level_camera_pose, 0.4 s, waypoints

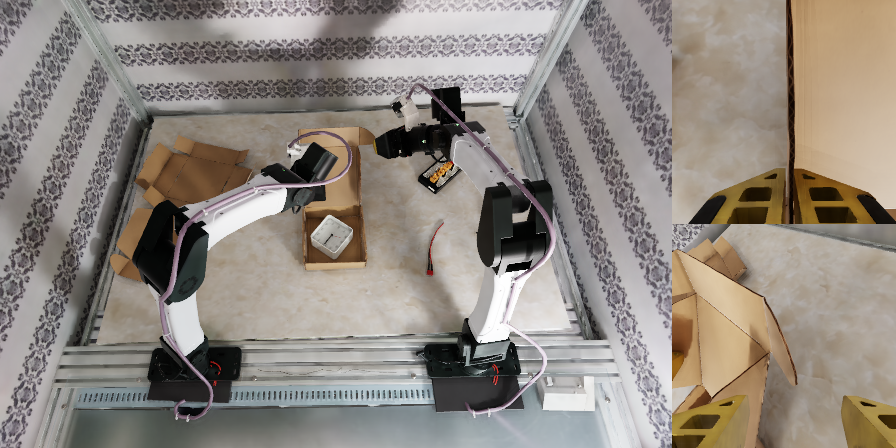R 93 748 642, -74 54 40, 64 39 66, 45. L -99 810 565, -7 77 63, 100 3 7, 1. Camera 936, -2 87 49, 100 2 0
R523687411426554540564539566045 L475702391493577563600503507001

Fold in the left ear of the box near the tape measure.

R516688414428554544567536565044 L475702391493577563600503507000
